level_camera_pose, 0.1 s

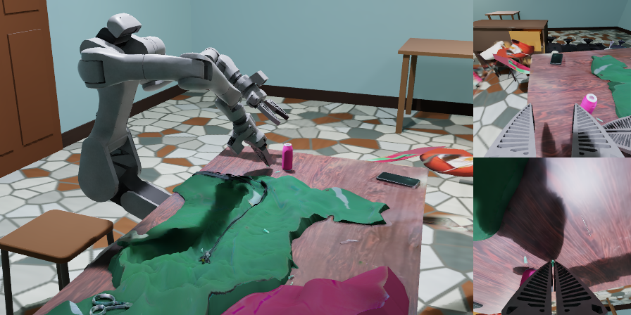R 126 782 2084, 47 82 32, -57 1 82, 3. L 183 640 2211, 72 58 -38, -47 0 -88, 75. Camera 808, 0 34 94, 100 0 0
R531696771547582532443501582003 L546660803572558462453500412075

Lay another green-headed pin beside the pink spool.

R530697771546583531443501582017 L546660803572558461453500412075
